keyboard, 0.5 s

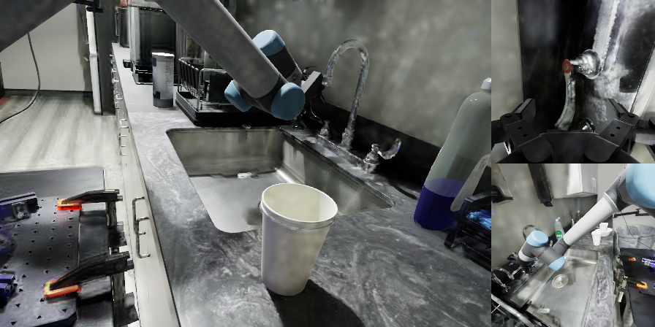R 229 211 923, 62 65 44, -54 76 -35, 85. Camera 290, 4 40 92, 99 -11 0

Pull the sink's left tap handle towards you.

> d16 f14 w9 k1 x56
